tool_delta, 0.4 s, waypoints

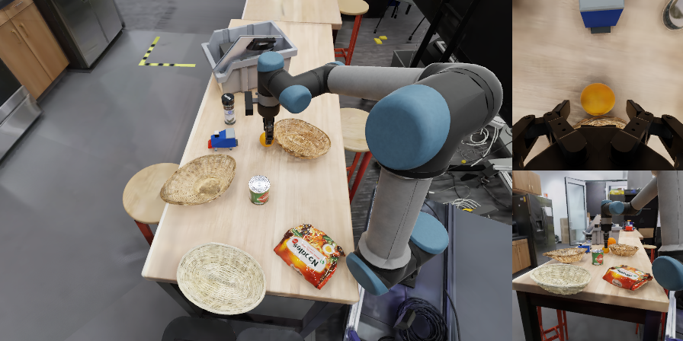R 41 731 719, 0 100 0, -5 0 100, 85. Camera 788, 0 80 60, 100 0 0

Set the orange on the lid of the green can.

R501499526500500500500
